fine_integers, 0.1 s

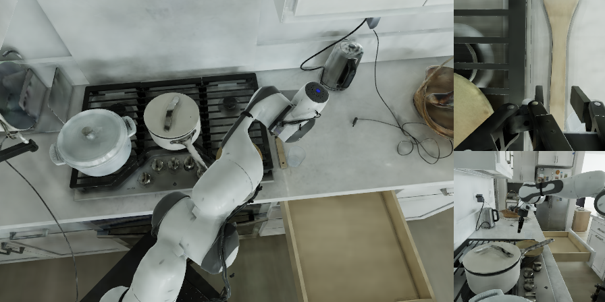R 759 63 94, 8 21 -97, 71 -70 -9, 34. Camera 195 -135 1050, 35 29 -89, 64 -77 0
75889,6334,9435,-27467,-11309,-2339,3367

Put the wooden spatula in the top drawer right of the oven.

77134,6465,5786,-27940,-11367,-1483,3358
